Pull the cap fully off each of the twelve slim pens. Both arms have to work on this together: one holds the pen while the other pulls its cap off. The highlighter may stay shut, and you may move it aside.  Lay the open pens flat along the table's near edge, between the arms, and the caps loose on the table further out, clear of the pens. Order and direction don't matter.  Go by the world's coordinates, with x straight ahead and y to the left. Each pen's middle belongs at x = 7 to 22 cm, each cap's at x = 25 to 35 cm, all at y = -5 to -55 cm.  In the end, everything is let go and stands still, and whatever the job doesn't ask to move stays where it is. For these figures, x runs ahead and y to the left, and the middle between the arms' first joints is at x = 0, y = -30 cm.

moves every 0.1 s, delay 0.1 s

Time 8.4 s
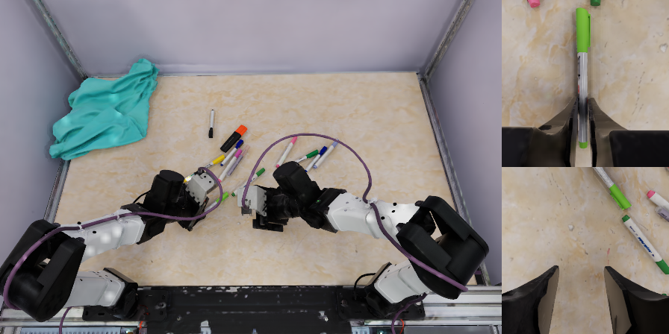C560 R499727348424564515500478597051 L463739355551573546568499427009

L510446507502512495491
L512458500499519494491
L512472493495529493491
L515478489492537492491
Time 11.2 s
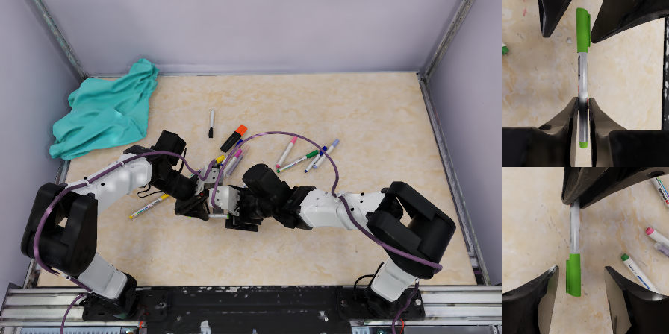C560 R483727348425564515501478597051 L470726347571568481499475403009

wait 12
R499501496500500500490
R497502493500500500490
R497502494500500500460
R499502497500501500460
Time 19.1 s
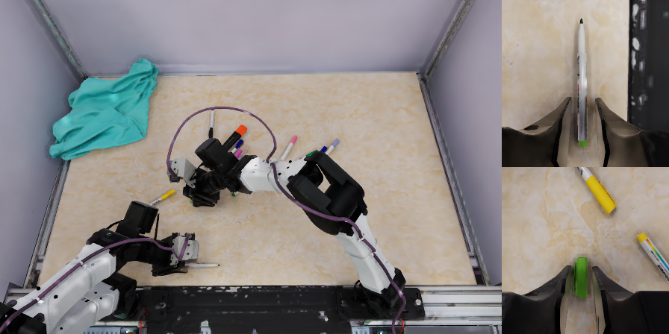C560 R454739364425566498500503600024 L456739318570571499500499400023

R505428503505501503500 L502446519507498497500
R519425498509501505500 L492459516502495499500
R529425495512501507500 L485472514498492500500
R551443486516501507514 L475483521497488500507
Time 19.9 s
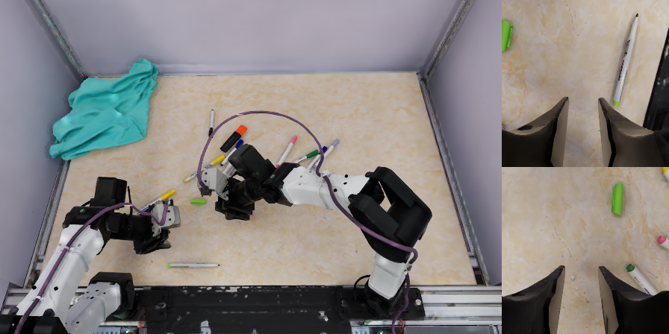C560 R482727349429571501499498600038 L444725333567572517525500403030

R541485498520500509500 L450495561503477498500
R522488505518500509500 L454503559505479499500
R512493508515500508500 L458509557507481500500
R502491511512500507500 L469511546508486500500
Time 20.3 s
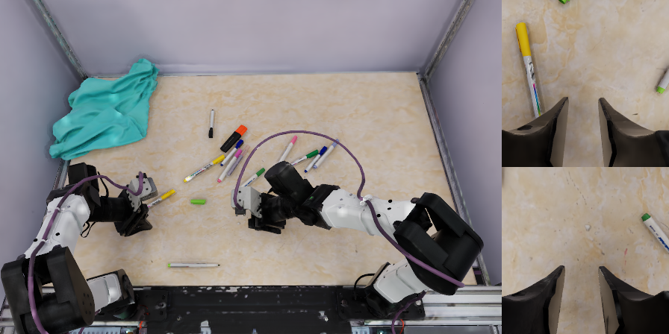C560 R498729343429570508499488599038 L429729346562573528548494412030

R496486513511500507500 L476511539507488501500
R493481515510501508500 L484503529507493501500
R493481514509501507500 L490498522507495501500
R494482513509501507500 L493495515505497501500
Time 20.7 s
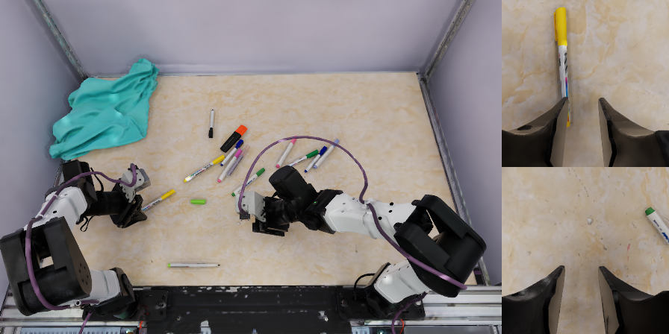C560 R500731343428569509498485599038 L424733354559572536556496417030

R495482512508501506500 L495495511504497500500
R495484511507501506500 L496495509503498500500
R496488507505501504500 L496495508503498500500
R497495504503500502500 L496496507503498500500
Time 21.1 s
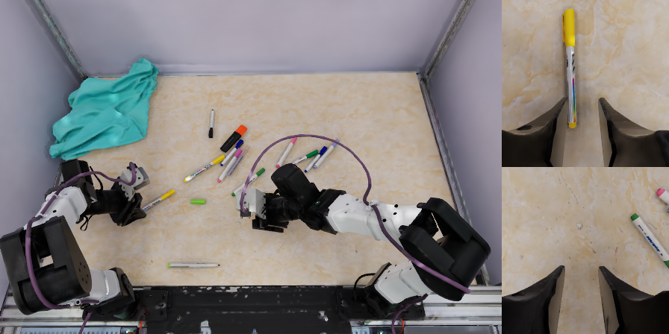C560 R498727346425565513499480598038 L423733356558572538557497418030

L497496506
R500502499 L498496505
R501502498 L500497504
R501502498 L501497503
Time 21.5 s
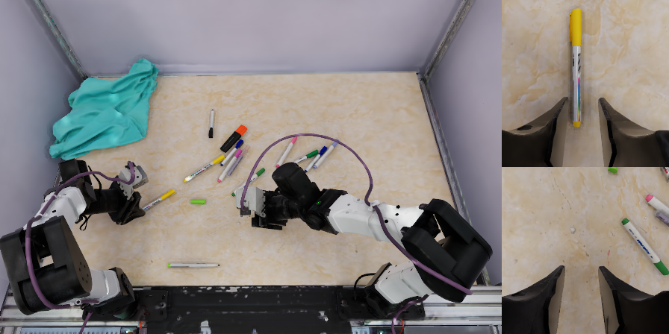C560 R498726347424563515500477597038 L422733357557572540558499419030

R501502498 L500497502
R501502498 L501497502
R501502498 L501498501
R501502498 L501498500
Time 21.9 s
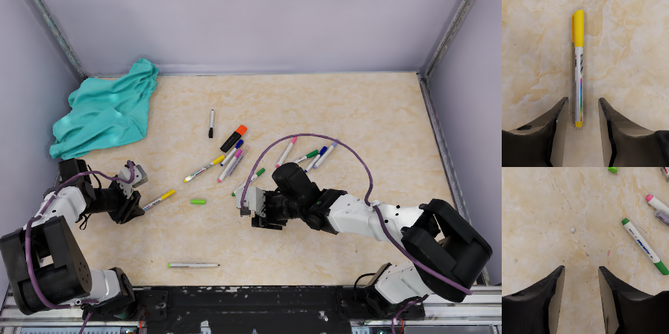C560 R498726347424564515500477597038 L422733357557572540559499419030

R501502498
R501502498
R501502499
R501502499
R501502499
R501502499
hold
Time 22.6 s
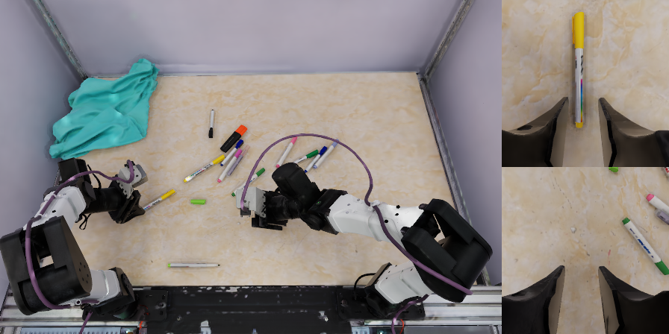C560 R498726347424564515500477597038 L422732357557571541558499419030

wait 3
L501503502
L502504506
L503509507
L502514508
L502519506
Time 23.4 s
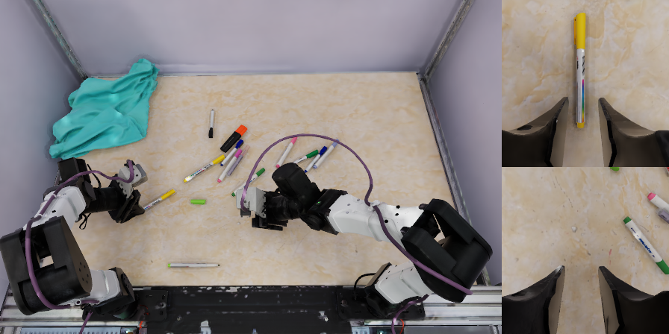C560 R498726346425564515500477597038 L422732358557571541559500419030

L502523503
L503524500
L504525497
L505522496
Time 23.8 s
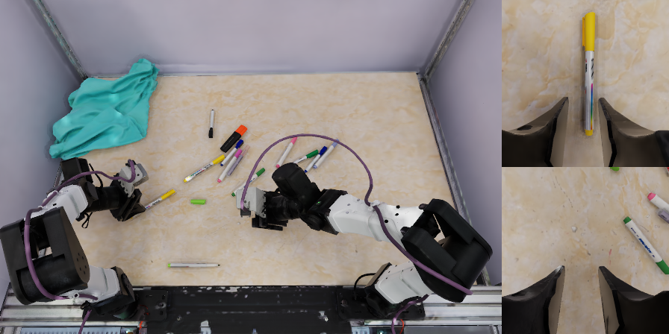C560 R498726346425564515500477597038 L421736360557571542559501419030

L505518496
L505515495
L504513494497500499500
L505513493496500499500
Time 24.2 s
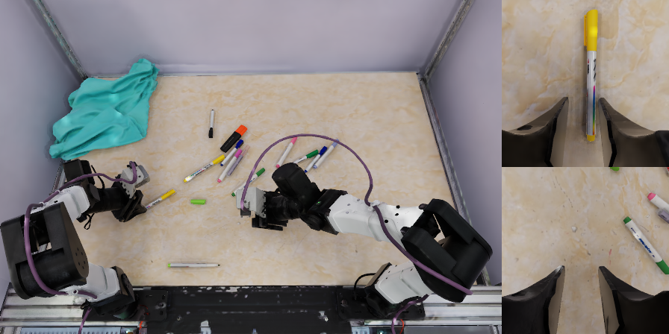C560 R498726346425564515500477597038 L421738361557570543559502419030

L505513492496500499500
L505512492496500499500
L504510493496500499500
L503506496
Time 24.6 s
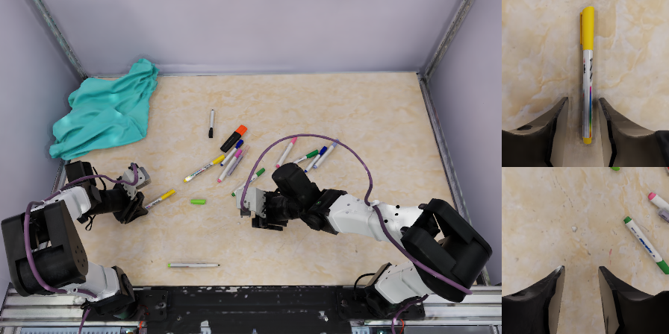C560 R498726346425564515500478597038 L422740360557571542559500419030

L501503499
L500503498
L500503498
L499503497
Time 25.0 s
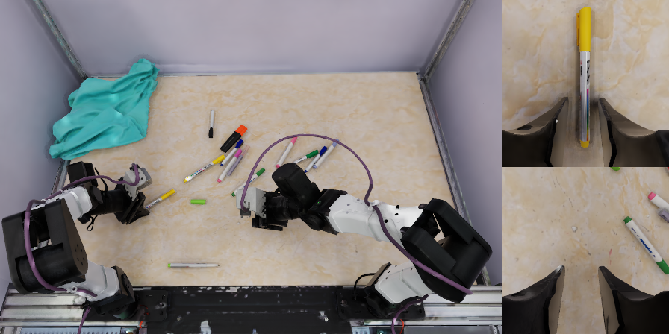C560 R498726346425564515500478597038 L423740360558570541558500419030

L499503497
L499502497499500501470
L499502497499500501470
L500503497498500501480
L499503497498500501491
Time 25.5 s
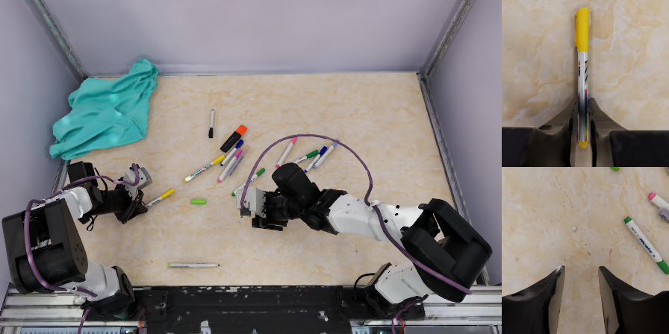C560 R498726346425564515500478597038 L423740360558570542558500419009

L499502497499500501491
L499502497499500501491
L498484500500500501491
L497466502501500502491
L503454501501502502491
L507444504502504502491
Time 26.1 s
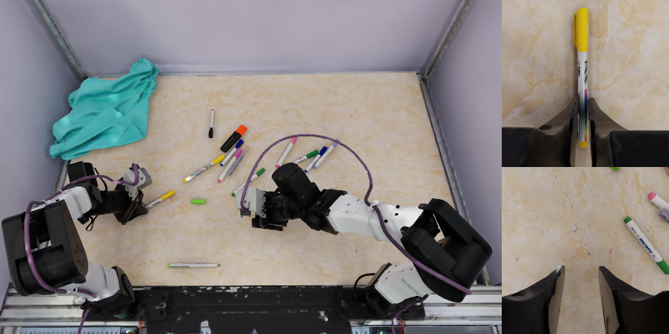C560 R498726346425564515500478597038 L423740359558571540558497419009

L523444498499510501491
L537450489494514499491
L557463480489521498491
L568472475487525497491
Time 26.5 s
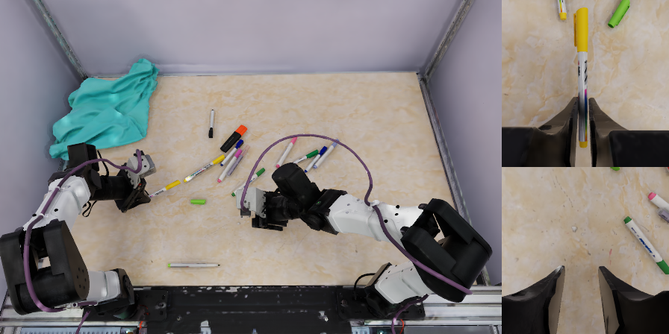C560 R498726346425564515500478597038 L431724360563571533548498412009

L575484472486528497491
L575493474485528497491
L565502479486523497491
L557506485489519497491
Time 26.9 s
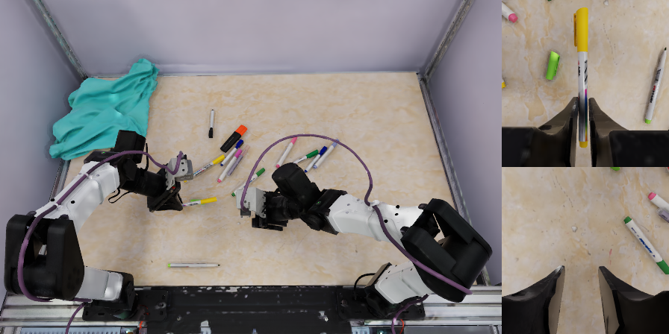C560 R498726346425564515500478597038 L455722351569572500517484403009

R496500500 L541506493494513496491
R491499500 L531505501498509495491
R481499500 L520498508502504494491
R472496502 L513491511504501494491
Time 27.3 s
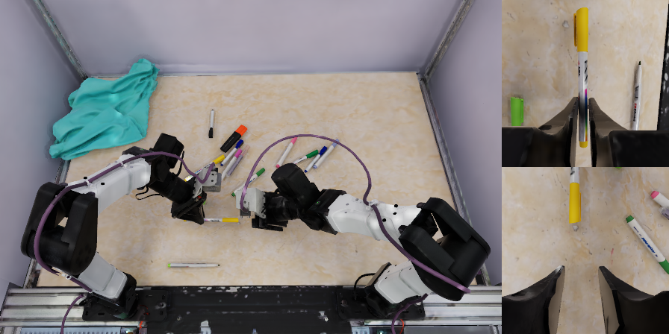C560 R498728346426565513499479598038 L466729345567572480502471404009

R461491505502502503500 L510487512505500494491
R456485511503504504500 L509486510504500494491
R460483514504505505500 L508486509504500494491
R467483514504505505500 L508486508503501495491
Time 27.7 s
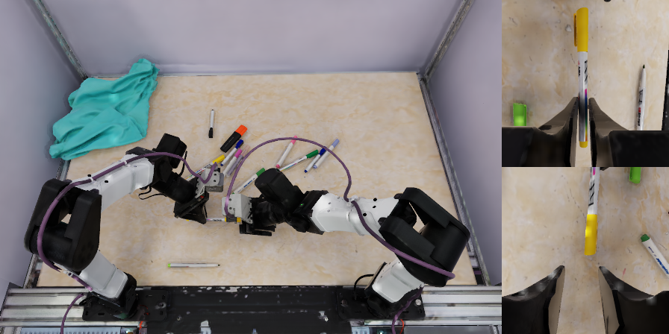C560 R491731343427568509495481598038 L467730346567572480502472404009

R478484513504505504500 L507487508503500495491
R486485511503505504500 L505489507503500497491
R489485510503504504500 L502494502
R489486509503504504500 L500496500
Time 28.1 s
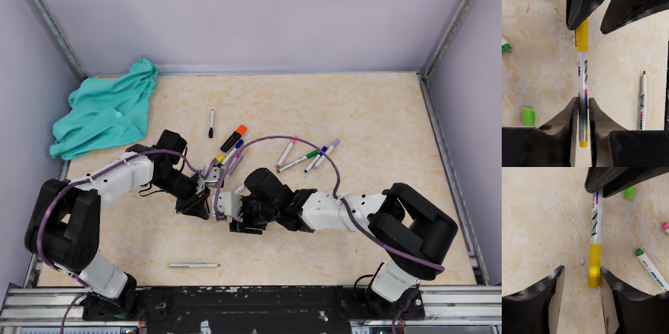C560 R486730344427567511496480598038 L469727348570569481500474403009

R489486509503504504500 L500497500
R490486509503504504500 L499497500
R491487508503503504500
R494490506502502503500
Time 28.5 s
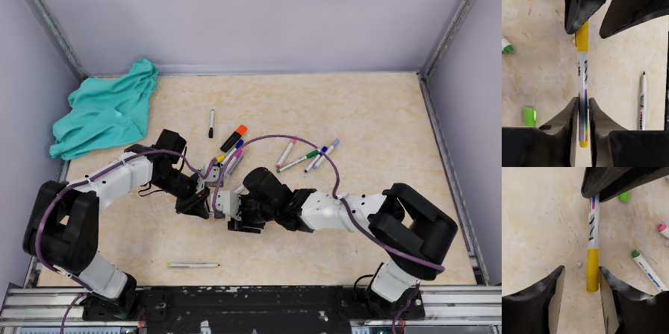C560 R484728345426566513499479598038 L470726348570569482500475403009

R497495503
R499497501
hold
hold
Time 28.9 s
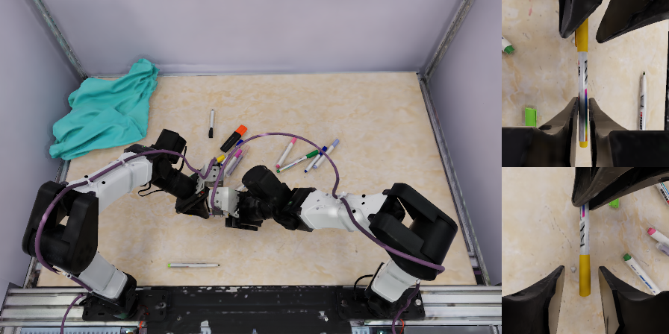C560 R483727347425564515501478597038 L470726348570569482500475403009

hold
R499499501500499500490
R498500503500499500490
R498500503500499500465
R500502502500499499471
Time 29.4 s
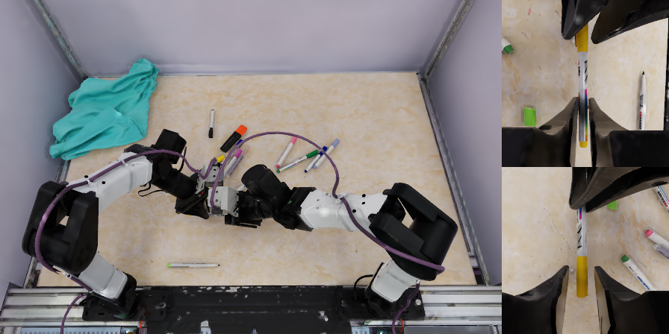C560 R482726347424563516501477597024 L470726348570569482500475403009

R502505500499499498482
R502505500500500498491
R502505501500500498491
R502505501500499498491
R510505501 L492501500
R517504500 L485501500
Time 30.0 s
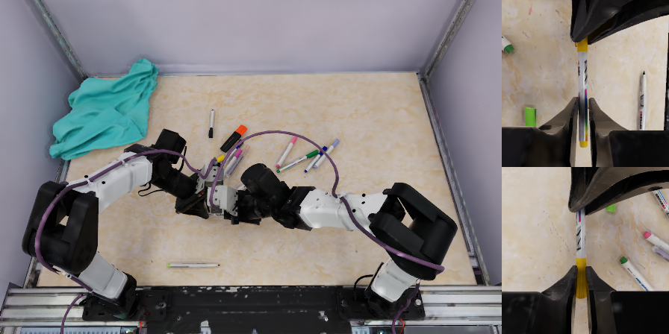C560 R482726348424563516501477597010 L469726348570569482500475403009

R525503499 L478501499
R533504498 L472502499
R543507496498501497491 L465504498
R552513495497502494491 L458508497500501505491
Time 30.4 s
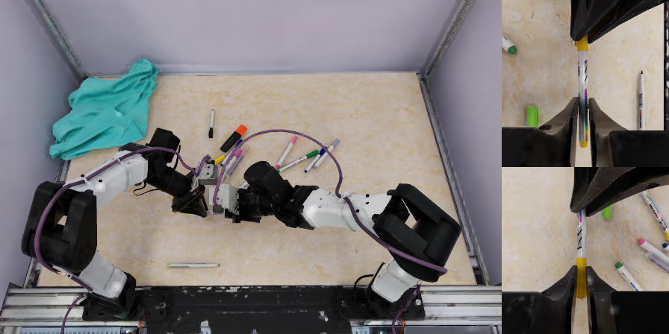C560 R481722348420558514498475597010 L468724349575564482498475403009

R551521498494504491491 L458510491501500509491
R549528501491505487491 L459511485502499514491
R530520508488501491491 L479508468506502508491
R519512513486498495491 L490508456510504505491
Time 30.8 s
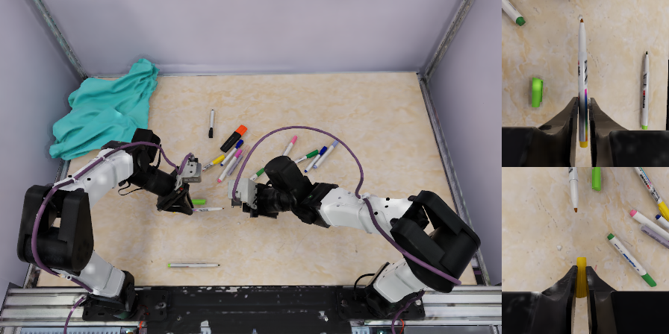C560 R493723351423561517503477597010 L459723349574566486502478403009

R514510521483497498491 L492517449513503504491
R514510524482497499491 L494524453515502503491
R511518514482495500491 L495531465514500503491
R509525505483494500491 L496534475511499503491
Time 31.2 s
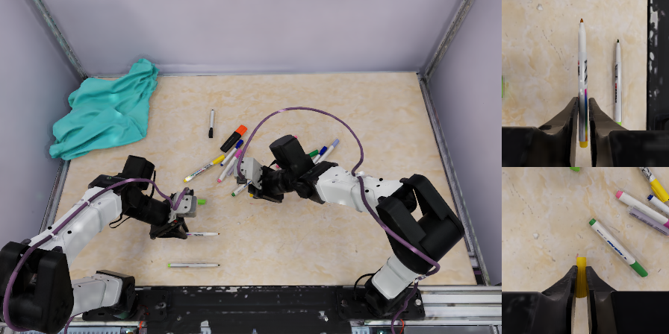C560 R497726363425565513506488599010 L457725332572569492498490401009

R507528497486493501491 L497532488508498503491
R505527493489494501491 L498529495506498503491
R503521491493495502491 L498527501504498502491
R501517491495496503491 L498526504503499502491
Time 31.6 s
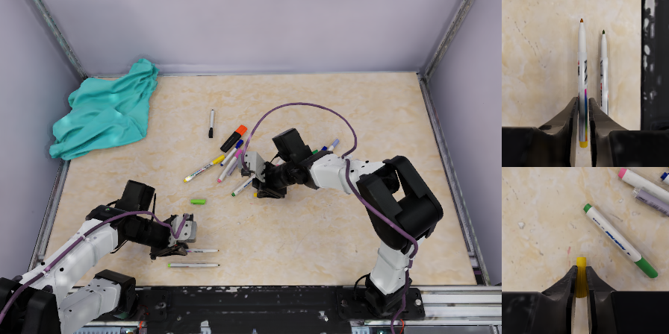C560 R499735365426567503504499600010 L456733326572570497499497400009

R500512493497496503491 L498524504502499502491
R500512493498497503491 L498522504
R502510491497497502491 L498517503
R502508491497498502491 L497513502
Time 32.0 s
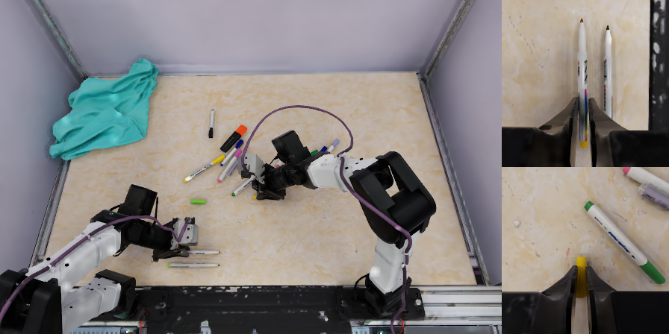C560 R498737366426567502503500600010 L457737326572570498499498400009

R504507489497497502491 L497511501
R504507488496498502491 L497511499
R504507487496497501491 L496511498
R505508487495498501491 L496511498499499503491
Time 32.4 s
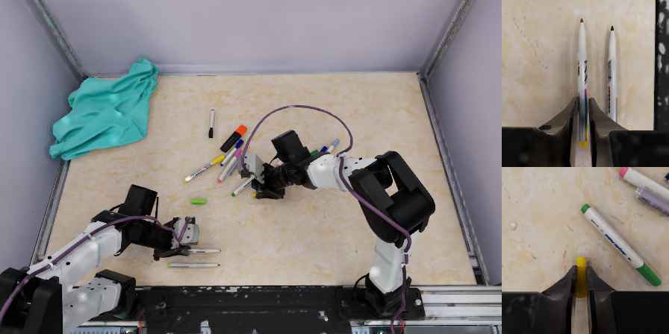C560 R498737366425566503502498600010 L457737327572569499499500400009

R504507489496498501491 L497510498
R503504492497499501491 L498506499
R503504493497499499491 L499503500
R503504494497499498491
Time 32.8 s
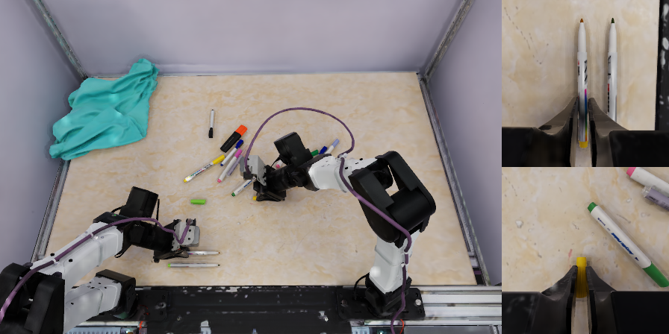C560 R498738365423564501501500600010 L456740326570571499500499400009

R503504494498500498491
R503504495498500498491
R503504495498500498491
R504504496498501498491
R504504496498501498491
R504504496498501498491
R504504496498501498491
R503504497498501498515 L501499499500500500515
R503503497498501498515 L500499500500500500515
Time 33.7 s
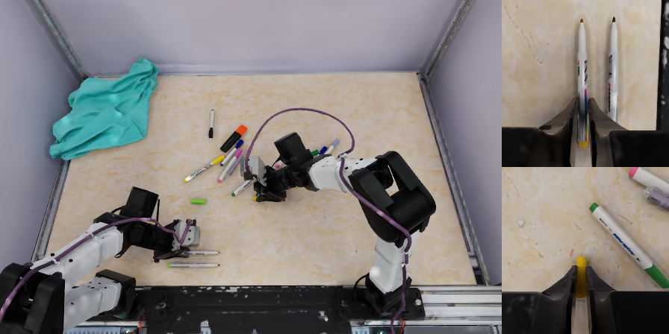C560 R498738365423564500500500600010 L456740327570571499500499400009

R503503498498501498513 L500499500500500500514
R499498505
R499498506
R499498505
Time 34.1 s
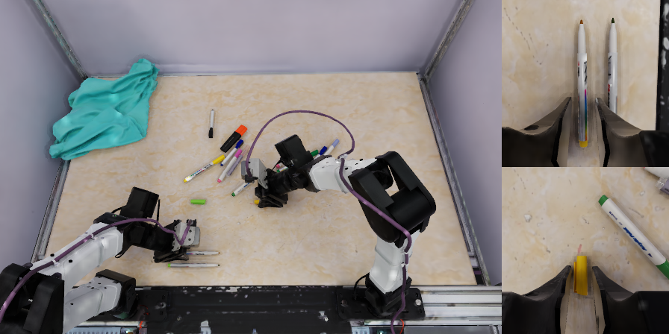C560 R500740362424565498500503600024 L456740326570571499499499400023

R499498505
R496480509504501502500 L502483507504500498500
R493462514506501503500 L505466515508500497500
R497446511507501503500 L509454520508498497500
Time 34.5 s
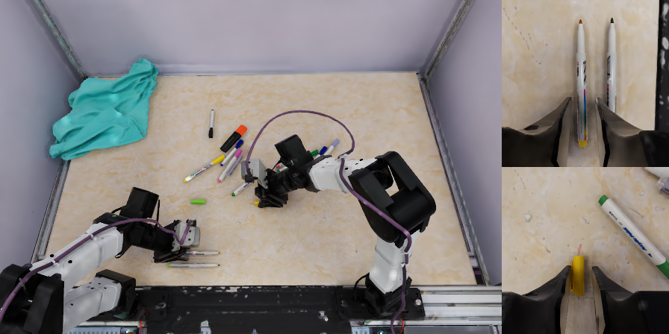C560 R500740362425566497500504600024 L456739326570571499499500400023

R500430512509501504500 L512448524506495498500
R510432509514501505500 L519459530500488499500
R520443503515501505500 L524470535496481501500
R539465493516500503515 L536482555494471501510
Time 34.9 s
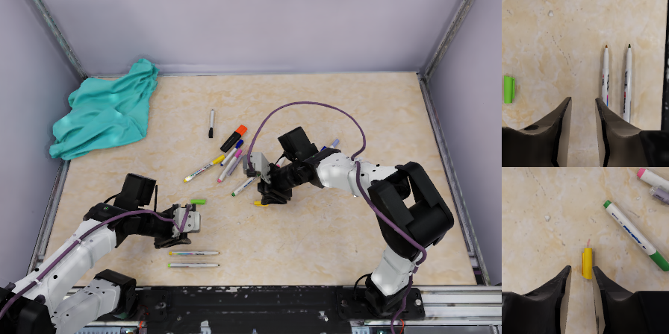C560 R502727360425566498500503600024 L460726334572569507504507400023

R553484483516500501515 L546488577497461500510
R558493478516499501511 L553491593500455499507
R555492479518498502500 L557490602503451497500
R544491485519496503500 L552494596506454496500
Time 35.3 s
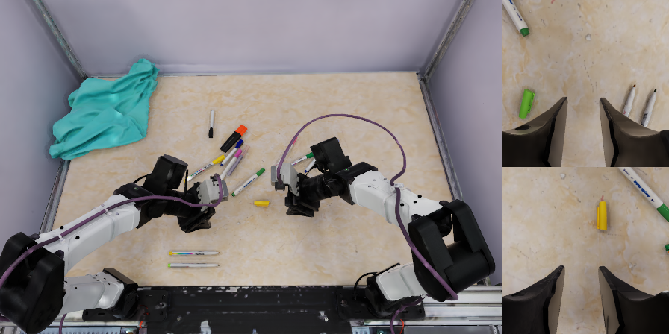C560 R521725352426567506504496600038 L472727348563576518531497405032

R535494488518495503500 L546500587508459495500
R521498493515494504500 L532507566508468495500
R512502497512494504500 L523509551508476495500
R502497503510494504500 L517499537508484494500
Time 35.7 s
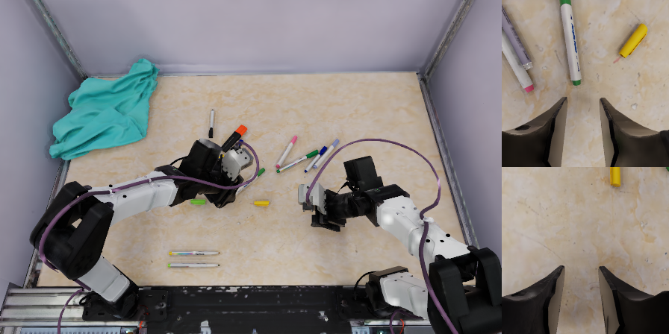C560 R534728345427567513505486599038 L482733367551578537561497421032

R496491508510495504500 L515489530509490494500
R493486512510496505500 L514482525509494494500
R492485513509497505500 L514482522509497494500
R492485513508497505500 L513484519508498495500
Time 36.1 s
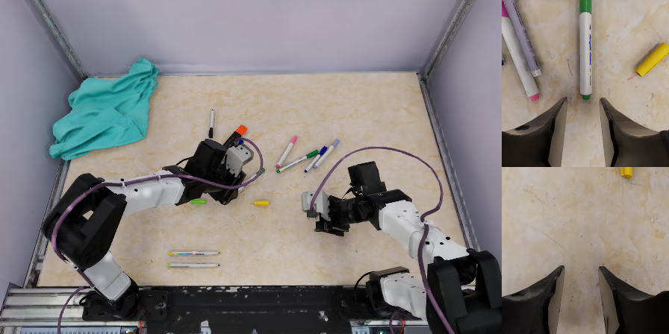C560 R536730343427568512502485599038 L483736370548577542568497427032

R493485513508497505500 L512485518508498496500
R493486513508498505500 L510487516507498497500
R495487513507499504500 L507491511505499498500
R496489512506500503500 L503498505
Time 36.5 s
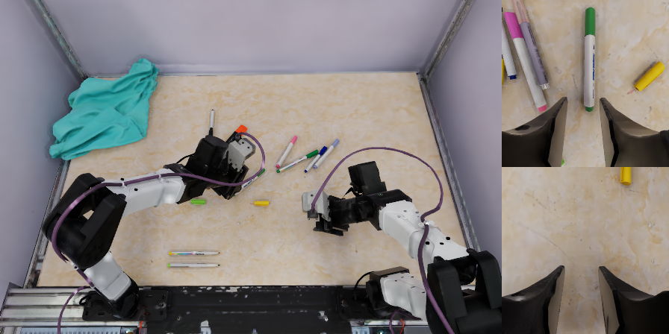C560 R535729343425565511500483599038 L486732375550573547569500428032

R498491510505500501500 L499502501
R499494507 L499503499
R500497503 L499502498
L499501498
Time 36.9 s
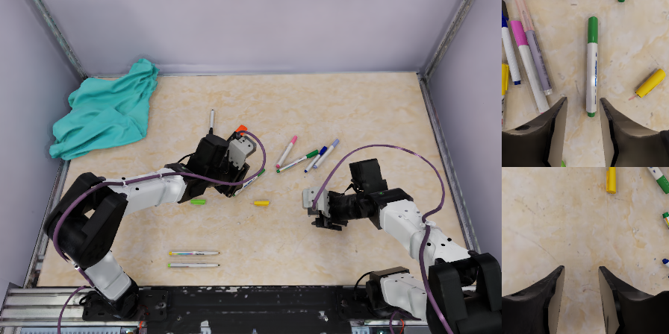C560 R534726346424563515500478597038 L487732376550572549570500428032

R501502499 L499501498
R501502499 L499501498
R501502499 L499501498
R501502498 L499501498
R501502499 L499501498
R501502499 L499501498
R501502499 L499501498
R501502499 L499501498
R501502499 L499501498
R502502499 L499501498
R502502499
R502502499 L499501498
R501502499 L506503500
R501502499 L513505501499502500500
R500502499 L515510502
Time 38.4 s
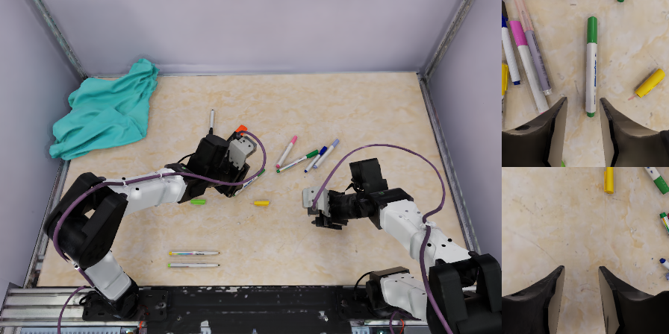C560 R534726347424563515500477597038 L487732375550572548569500428032

R500502499 L514513505
R500501498 L510513507
L508511509502499498500
L508508510503499497500
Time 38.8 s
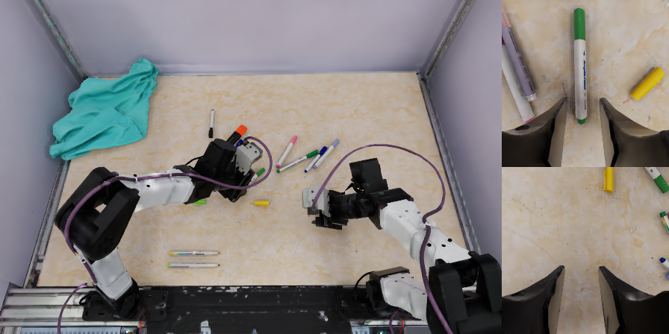C560 R534726347424563515500477597038 L489738374549575545567500426032

L506508509503499497500
L505507507503499497500
L503506505502499498500
L502506503
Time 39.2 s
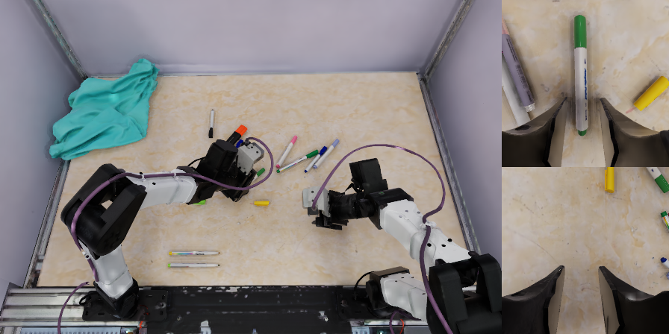C560 R534726347424563515500477597038 L491739375550573546567500426032

L501506502
L500506501
L500505501
L500505501
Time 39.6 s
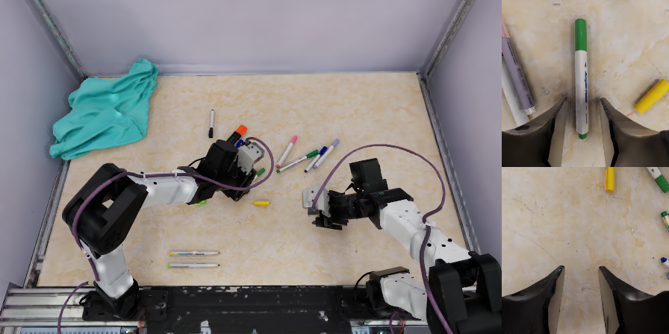C560 R534726346424563515500477597038 L491740376551573546567500426032

L499505500
L499504500
L499502500
L499502500
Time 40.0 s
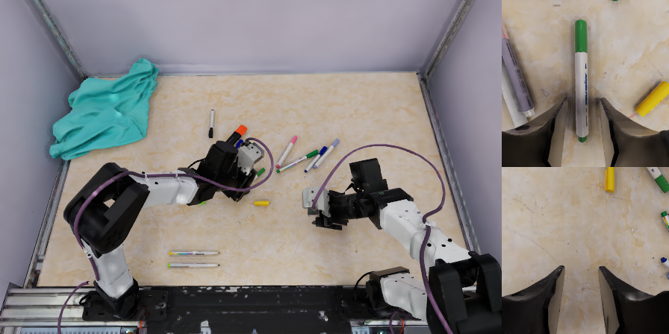C560 R534726346424563515500477597038 L491740376551572547568500426032

L498502499
L498502499
L498502499499500500467
L498502499499500500467
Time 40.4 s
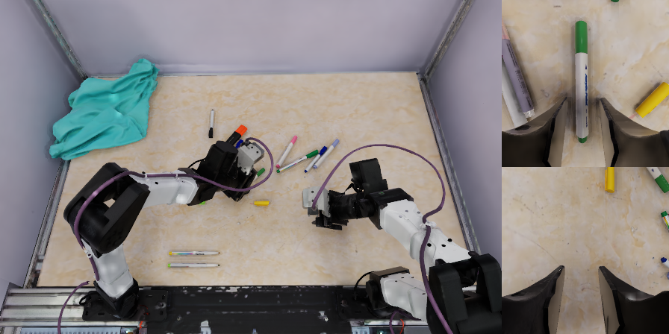C560 R534726346424563515500477597038 L491740376551572547568500427027

L498502499499500501478
L498502499500500501489
L498502499500500501488
L498502499500500501488
L500483500500500500490
L501464502501500499490
L503451499501502499490
